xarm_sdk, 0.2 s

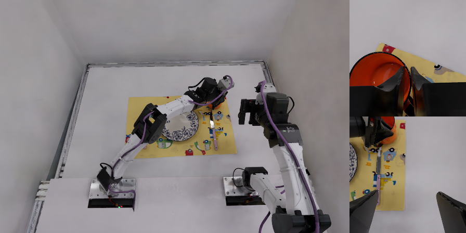R 246 -301 241, 78 1 -62, 1 -100 0, 90. L 427 -238 85, 38 -81 -45, -90 -43 2, 9. Camera -159 16 960, 49 0 -87, -2 -100 -1
right.set_servo_cartesian([246.0, -301.1, 240.7, 179.8, -51.6, 0.6])
right.set_gripper_position(843)
left.set_servo_cartesian([426.6, -238.1, 85.5, 177.0, -63.0, -61.6])
left.set_gripper_position(89)

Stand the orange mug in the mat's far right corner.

right.set_servo_cartesian([246.1, -301.0, 240.9, 179.8, -51.7, 0.7])
right.set_gripper_position(845)
left.set_servo_cartesian([429.3, -244.4, 89.3, 178.8, -63.6, -62.9])
left.set_gripper_position(0)
